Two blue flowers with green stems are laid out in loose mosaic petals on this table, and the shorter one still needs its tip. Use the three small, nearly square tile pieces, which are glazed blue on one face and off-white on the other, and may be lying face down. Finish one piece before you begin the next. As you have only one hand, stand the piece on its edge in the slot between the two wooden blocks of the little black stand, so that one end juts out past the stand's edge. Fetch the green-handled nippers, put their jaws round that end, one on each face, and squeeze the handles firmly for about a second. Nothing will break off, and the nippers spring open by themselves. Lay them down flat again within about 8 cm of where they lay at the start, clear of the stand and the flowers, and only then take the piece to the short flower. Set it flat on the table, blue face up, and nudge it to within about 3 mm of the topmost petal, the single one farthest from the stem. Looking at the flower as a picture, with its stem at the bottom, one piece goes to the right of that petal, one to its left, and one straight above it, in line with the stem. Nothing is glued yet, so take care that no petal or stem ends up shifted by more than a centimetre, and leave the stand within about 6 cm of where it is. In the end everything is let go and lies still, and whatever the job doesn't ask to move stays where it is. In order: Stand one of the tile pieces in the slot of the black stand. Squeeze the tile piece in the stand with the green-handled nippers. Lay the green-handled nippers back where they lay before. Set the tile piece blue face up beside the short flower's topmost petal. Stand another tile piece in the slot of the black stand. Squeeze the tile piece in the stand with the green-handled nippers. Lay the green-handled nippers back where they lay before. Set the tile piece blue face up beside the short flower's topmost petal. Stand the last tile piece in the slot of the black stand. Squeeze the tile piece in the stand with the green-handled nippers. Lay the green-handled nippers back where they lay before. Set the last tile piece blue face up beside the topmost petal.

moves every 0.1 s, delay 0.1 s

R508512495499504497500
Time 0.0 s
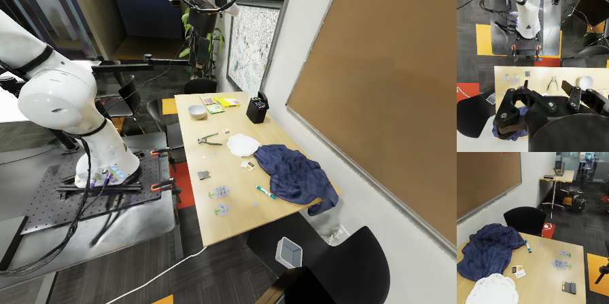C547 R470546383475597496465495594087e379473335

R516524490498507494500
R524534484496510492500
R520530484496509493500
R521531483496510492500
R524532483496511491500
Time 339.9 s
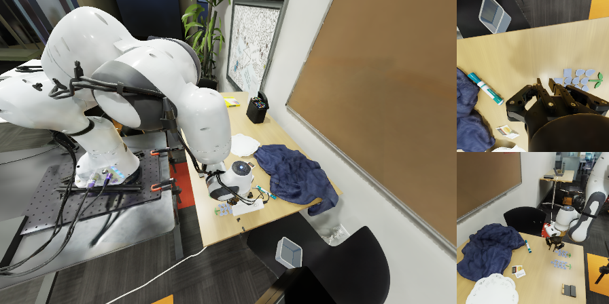C547 R532688328515599504404516476028e467530319

R503497498
R502498498
hold
hold
hold
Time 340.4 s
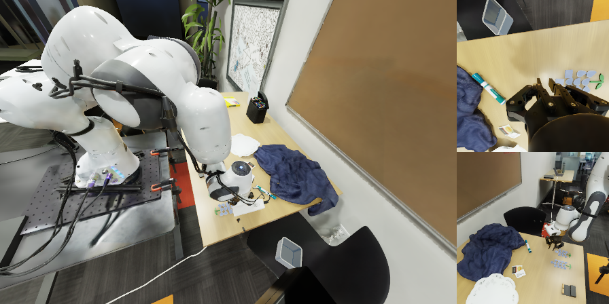C547 R533687327516599504405517475028e467530319

R497501500
R495503499
R495504499
R496506499
R497505500
R499504501
R499504501
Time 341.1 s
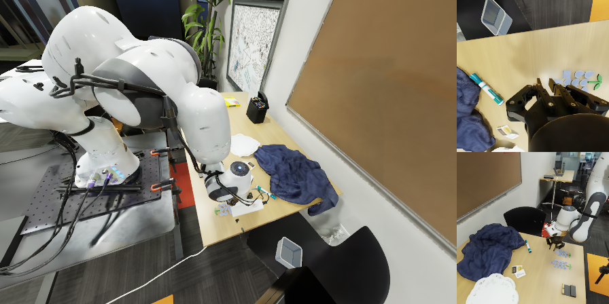C547 R532688327516599503404516475028e467530319

R500504501
R500504501
R500504501
R500504501
R500504501
R500504501
R501503500
R501502500
R502501499
R502500499
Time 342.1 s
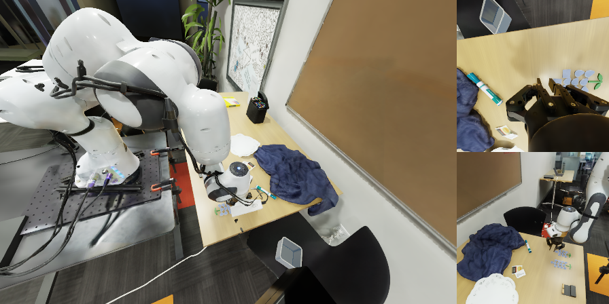C547 R531689327516599504404517476028e467530319

R502500499
R502500499
R502500499
R502500499
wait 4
R500501500501500500516
R500501500501500500516
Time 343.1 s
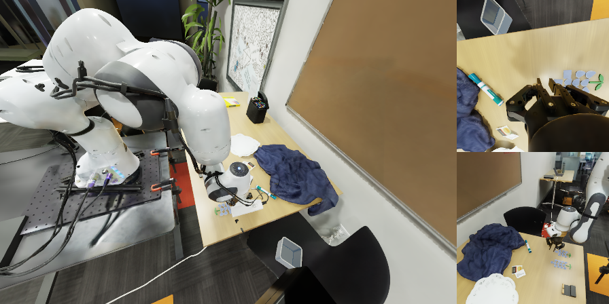C547 R532689327516599504404517476031e467531319

R500500500501500500512
hold
R498501501
R499500502
hold
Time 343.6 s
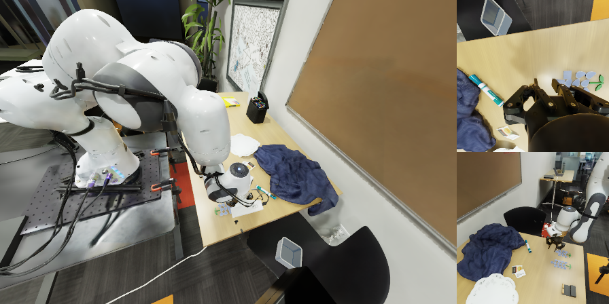C547 R532689326517599504404517477043e467531319

hold
hold
hold
hold
hold
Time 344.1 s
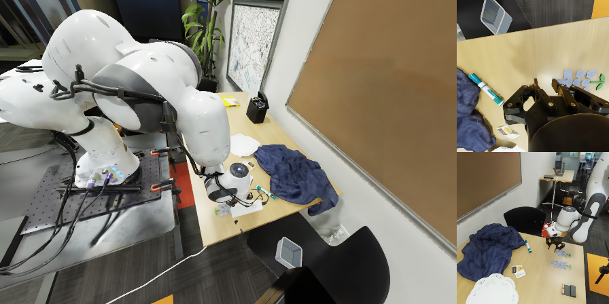C547 R532689327517598505404517476043e467531318

hold
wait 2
R499500499499500501491
R499500499499500501491
R499498499499500500494
R499498500
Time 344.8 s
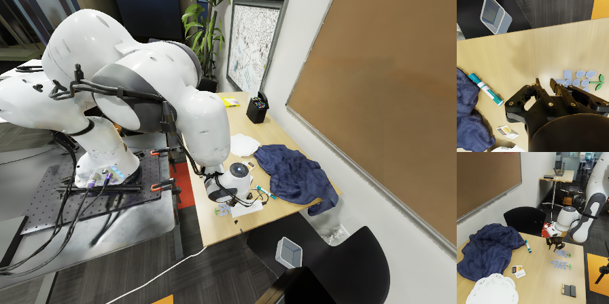C547 R532689327516599505405517476034e467531318

R499498500
R499498500
R499498500
R499498500
R499498500
R499498500
R499489500
R499479500
R499470499
R498464499
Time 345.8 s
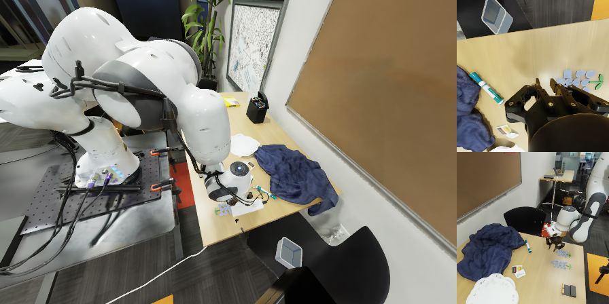C547 R533685327517598504405518475034e466527319

R496461499
R494461500
R493461500501501502540
R492461499501502502540
R492471499501501502540
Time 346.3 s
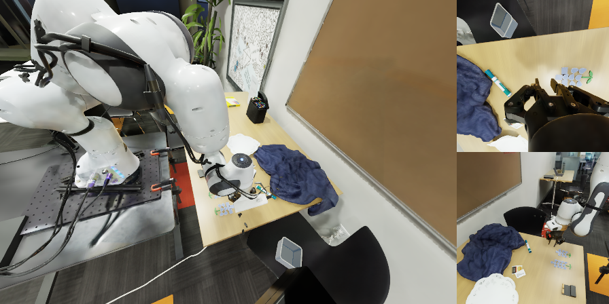C547 R534674327518598503405518475046e463520319

R492481499501501502540
R492489500501501502533
R494494500502500502525
R495496500502500501516
R496496499501500501508
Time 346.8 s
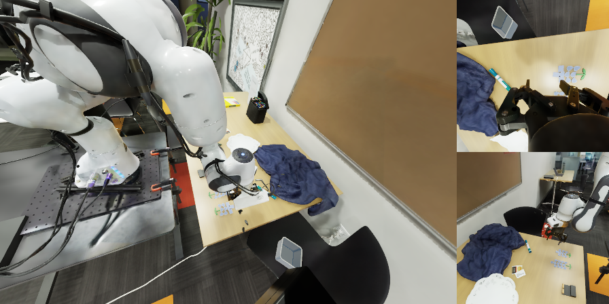C547 R532670327517599504405517475087e460515318

R497496498
R498497499
R500497501
R500498501
hold
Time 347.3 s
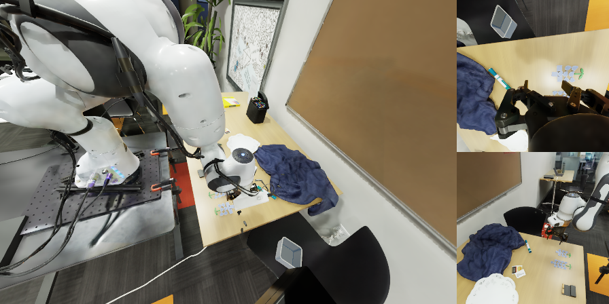C547 R532669327516599504405517475087e459514317

hold
hold
hold
hold
hold
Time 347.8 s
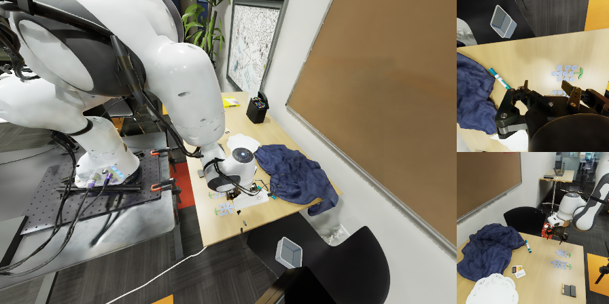C547 R531669327516599504405517475087e459514317

hold
hold
hold
hold
hold
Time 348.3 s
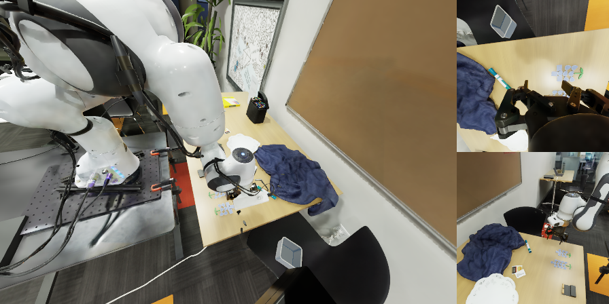C547 R531669327516599504405517475087e459514317

hold
hold
hold
hold
hold
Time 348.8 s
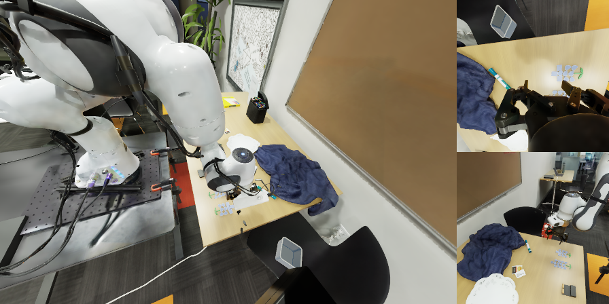C547 R531669327516599504405517475087e459514317

done
